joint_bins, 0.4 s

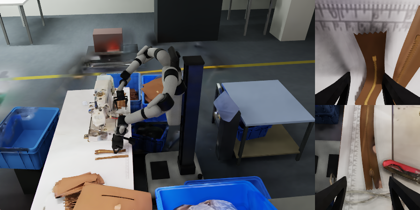R joints -54 64 -67 -123 27 24 -45, 405 -57 62, -3 59 -81, 100 4 0, 57. L joints -65 69 -79 -95 -75 -41 -21, 448 324 10, 25 0 -97, 0 100 0, 41. Torso joints 520. Base. Camera 324 1642 1245, -9 -82 -56, -99 11 0

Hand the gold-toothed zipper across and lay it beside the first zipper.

136 123 128 136 122 126 128 163 128 128 128 127 128 128 128 149 128 128 128 128
